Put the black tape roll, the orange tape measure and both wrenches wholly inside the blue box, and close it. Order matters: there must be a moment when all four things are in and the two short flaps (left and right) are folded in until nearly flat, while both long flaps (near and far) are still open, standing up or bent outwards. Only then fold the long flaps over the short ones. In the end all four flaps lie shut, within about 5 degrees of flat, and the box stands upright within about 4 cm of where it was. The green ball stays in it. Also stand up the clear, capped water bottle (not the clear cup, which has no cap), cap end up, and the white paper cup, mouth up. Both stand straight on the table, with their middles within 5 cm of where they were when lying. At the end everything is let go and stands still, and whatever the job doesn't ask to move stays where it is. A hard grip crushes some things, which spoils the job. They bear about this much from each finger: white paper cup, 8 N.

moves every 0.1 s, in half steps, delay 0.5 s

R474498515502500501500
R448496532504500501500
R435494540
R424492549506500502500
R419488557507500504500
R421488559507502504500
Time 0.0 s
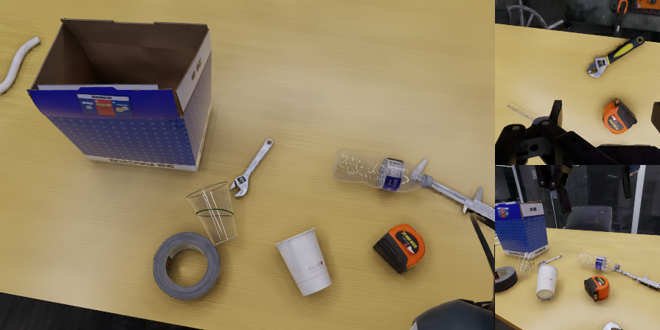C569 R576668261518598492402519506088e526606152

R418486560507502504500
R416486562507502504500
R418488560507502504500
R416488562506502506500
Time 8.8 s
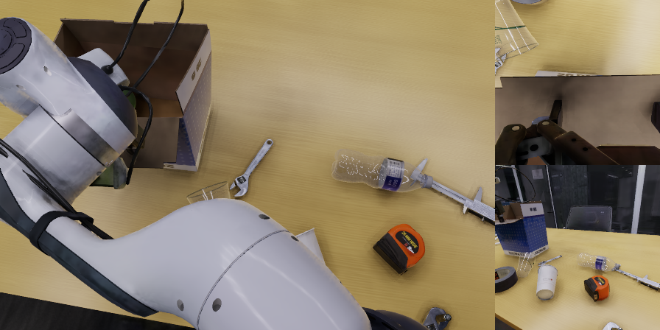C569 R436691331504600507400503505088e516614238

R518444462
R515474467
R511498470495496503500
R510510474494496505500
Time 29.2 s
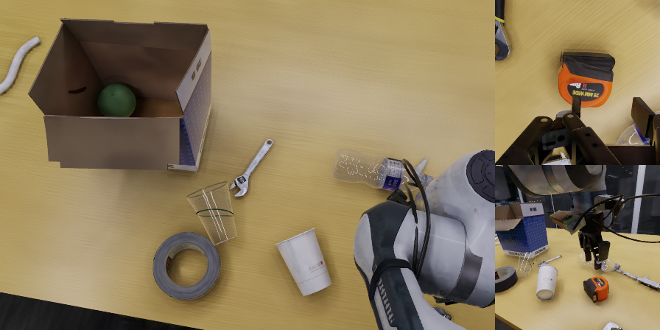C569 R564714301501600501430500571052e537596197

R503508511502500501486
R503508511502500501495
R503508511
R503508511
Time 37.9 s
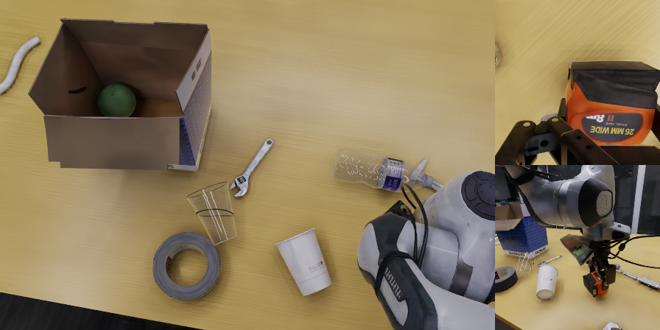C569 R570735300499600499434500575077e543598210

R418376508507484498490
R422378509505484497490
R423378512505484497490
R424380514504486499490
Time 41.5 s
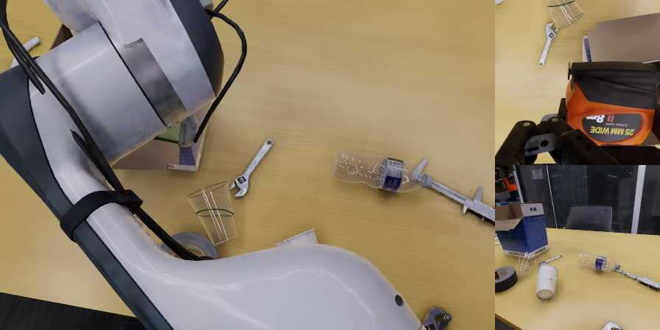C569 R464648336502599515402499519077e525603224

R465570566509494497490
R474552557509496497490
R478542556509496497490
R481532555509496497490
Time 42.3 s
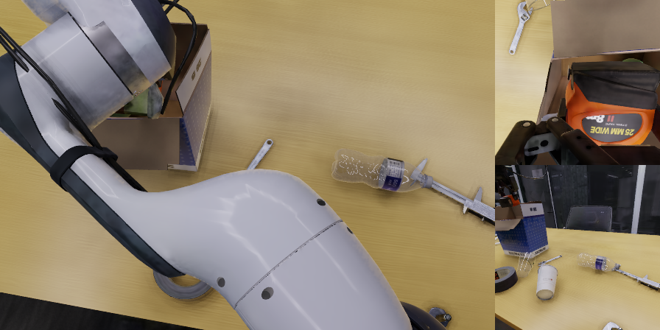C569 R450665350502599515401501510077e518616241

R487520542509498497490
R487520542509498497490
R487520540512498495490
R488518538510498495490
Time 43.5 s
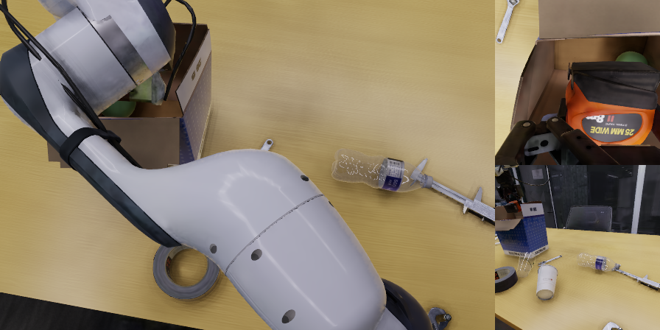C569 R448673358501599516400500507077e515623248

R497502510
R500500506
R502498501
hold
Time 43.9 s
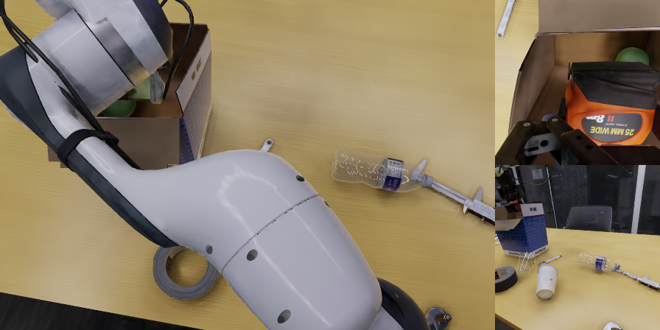C569 R448673359503598518400502507077e514623248

hold
hold
hold
hold
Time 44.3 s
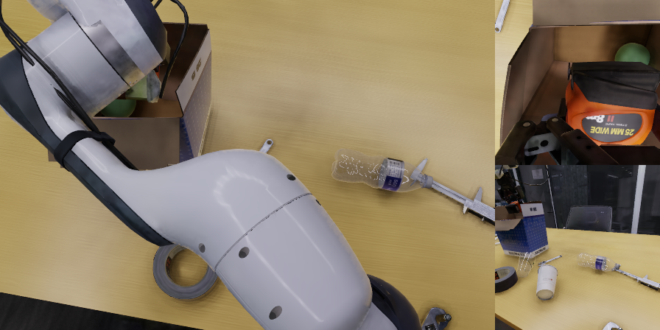C569 R447674361504598520400502506077e513625249

hold
hold
hold
R499522491
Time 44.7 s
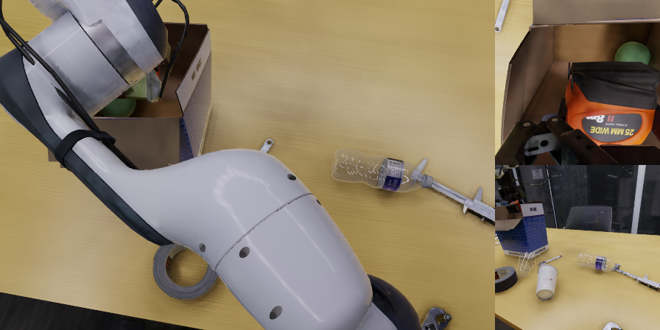C569 R447673361504598520400502507077e513625249

R498546487498498499490
R498572485494498498490
R505590485492498498490
R508598488492498498490
R509602492492500500490
R510576495494500500490
R508576496494500500490
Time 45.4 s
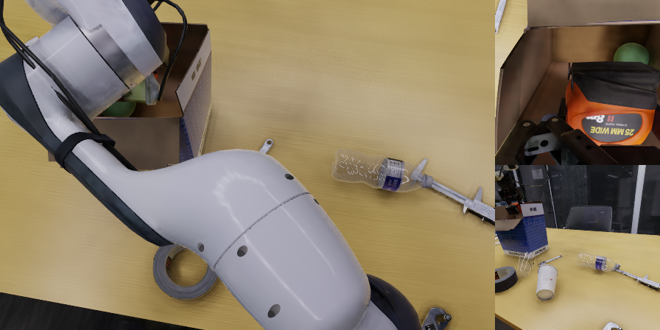C569 R446677361503598520400502507077e513625249

R505578497494500500490
R503560497
R503570499
R502576501
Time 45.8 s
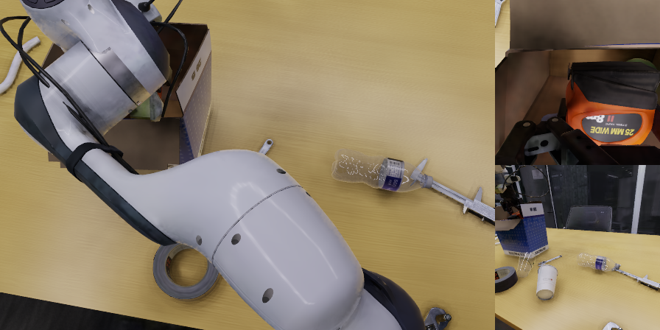C569 R446690359505599516400504506077e514626250

R504584499496500499490
R504586499
R504562499
R502554501497498497490
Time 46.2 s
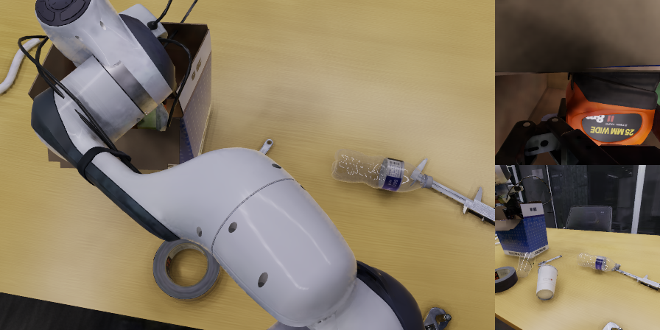C569 R446700359505599514400505505077e514628252

R503546499
R502542501
R501532503
R502528501499498497490
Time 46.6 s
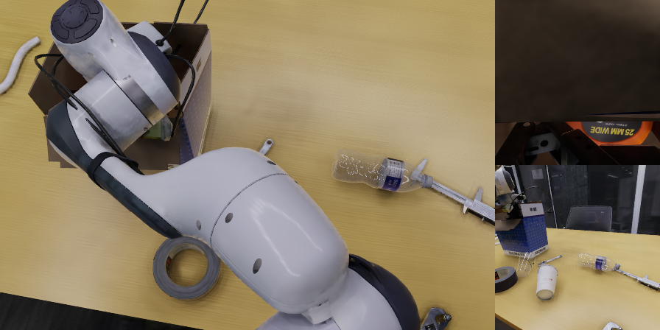C569 R446711359505599512400504505077e514630254

R502526501
R502524501
R501524503499496497490
R501524503
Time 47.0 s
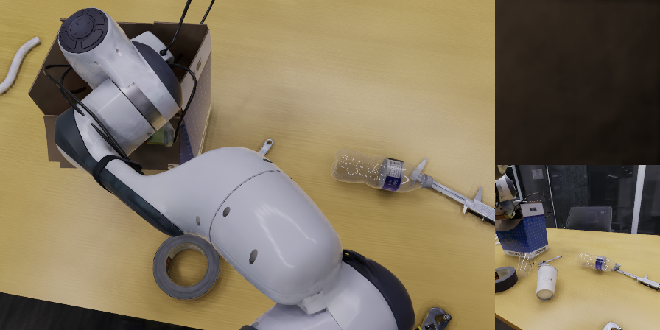C569 R446718359506599510400505505077e513633255

R503524503
R503522503
R503516503
R503512503
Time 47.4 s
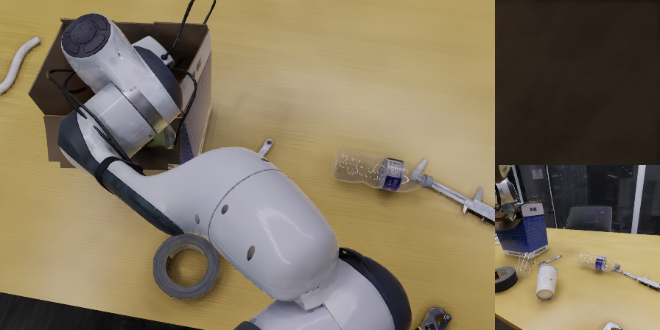C569 R446722358506599509400505504077e513634256

R502510501
R502510501
R502510501
R502510501
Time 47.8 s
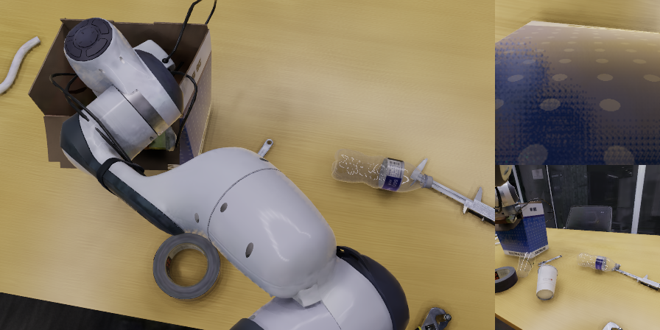C569 R446725358506599509400506504077e513635257

R502510501
R500508500
R500506500
hold
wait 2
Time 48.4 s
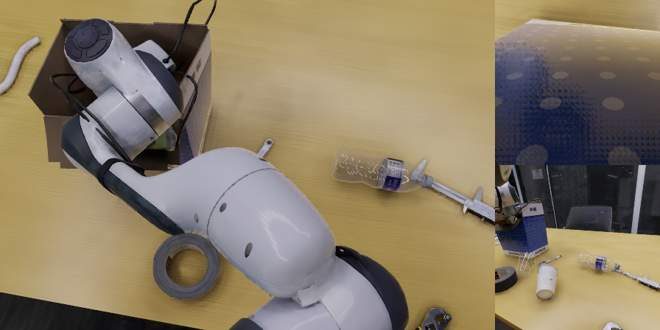C569 R446726359506599509400506504077e512636257

R502502501498500499514
R502500501500500500512
R500500500500500500512
R500500500500500500506
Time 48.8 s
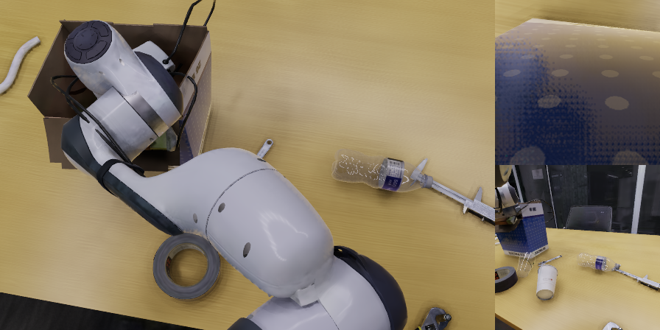C569 R446726359507599509400506503077e512636257

hold
R501502496
hold
hold
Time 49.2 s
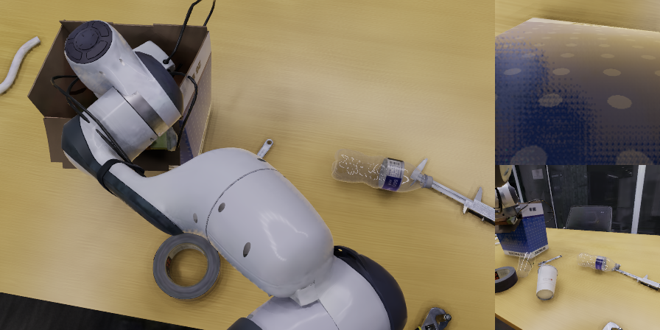C569 R446726359507599509400506503083e512636257

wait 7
R501468498500502500500
R503436499504504501500
R503400499506506502500
R505374497506508502500
R505360491503508503500
R504358489503506505500
R499362489502506507500
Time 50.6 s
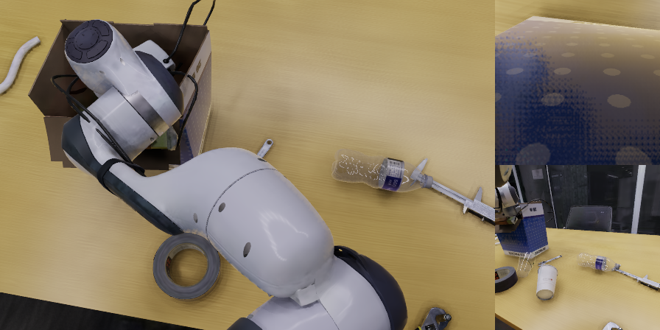C569 R446726359506599509400506503088e512636257

R497366491502504507500
R494370492502502507500
R494372494504500508500
R494372494504500508500
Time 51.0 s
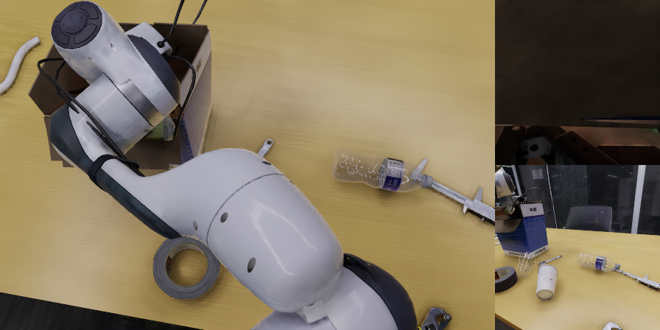C569 R447710360507599514400507504088e513630253

R493372496504500508500
R494408494500500508500
R492442493498500508500
R494474494496500507500
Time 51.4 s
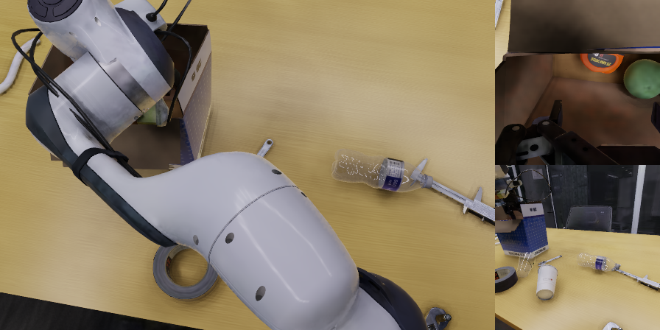C569 R448692360507598518400506506088e513625249

R493490496494500506500
R493494496494500506500
R493492496494500506500
R494492498496498505500
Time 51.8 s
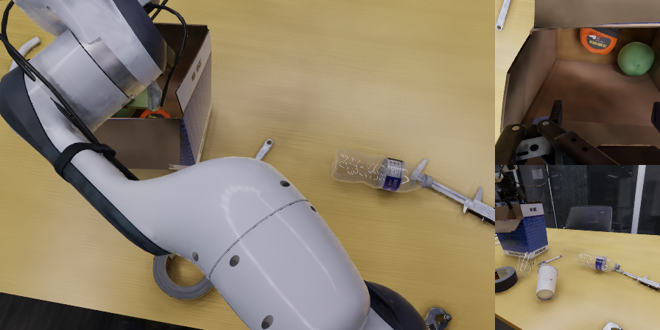C569 R448675360506597523400504506088e513622247

R495494503
R497498503
hold
hold
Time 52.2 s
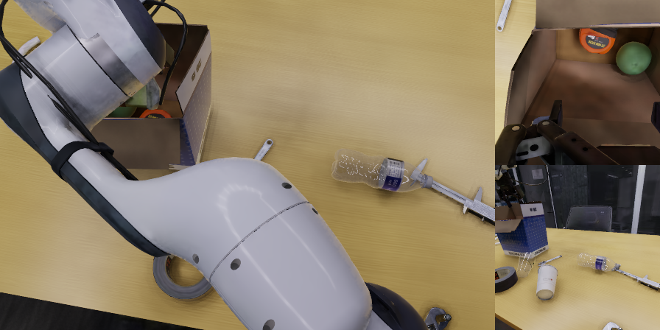C569 R447674360505597522400504507088e513622246

hold
hold
hold
hold
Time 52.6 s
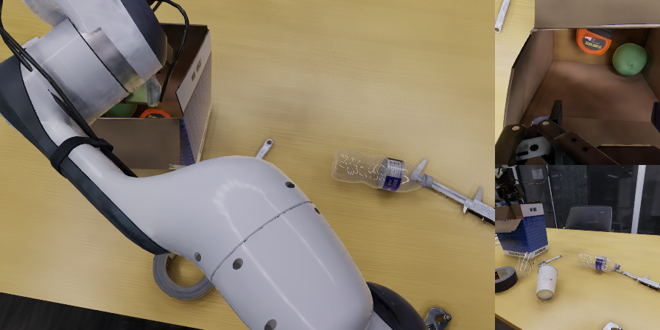C569 R447673360503598521400502506088e513622247

hold
hold
hold
R506476468500500500464
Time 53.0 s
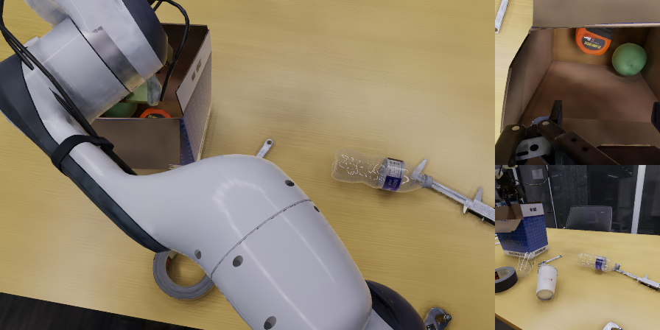C569 R447674360503598521400502506088e513623247

R508450435500500500464
R514428402503500499467
R523416373503500497477
R530428365504500495486
R535450368502502494495
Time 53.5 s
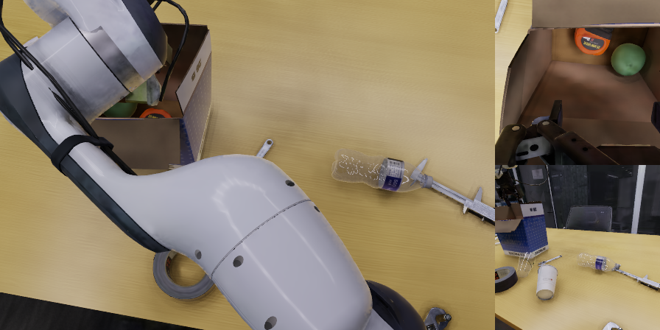C569 R446673360502598520400501505087e513622246

R540472378502504494500
R540496385504506495500
R538514390505506497500
R535522396507506498500
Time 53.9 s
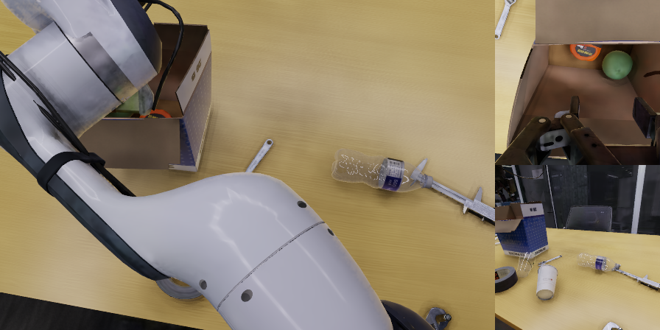C569 R444663350499598521400499503055e516615240

R534544404507506498500
R534560412509506499500
R533574422508506500500
R532584432508506500500
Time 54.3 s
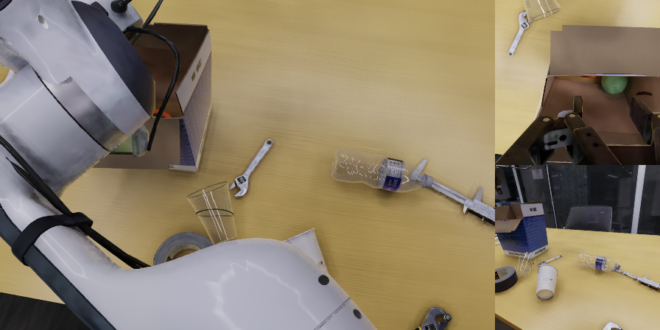C569 R446656333501598520400500501053e520605225

R531590441508506500500
R529590448508506502500
R526592451510506503500
R524592455510506503500
